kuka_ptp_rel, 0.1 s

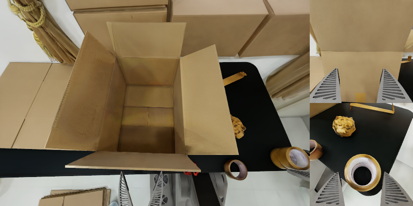R joints -127 -46 42 -128 21 -45 46, 316 -385 81, 42 31 -85, 59 -81 -1, 119. L joints 147 -3 -9 -127 -9 -31 -11, 275 284 202, 99 1 -15, 1 -100 0, 120. Camera 321 238 698, 40 0 -91, 0 -100 0

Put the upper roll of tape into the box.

R: PTP_REL {A1 0.46, A2 -0.18, A3 -0.76, A4 0.35, A5 -0.06, A6 0.09, A7 -0.35}
R: GRIP(118.8)
L: GRIP(119.7)
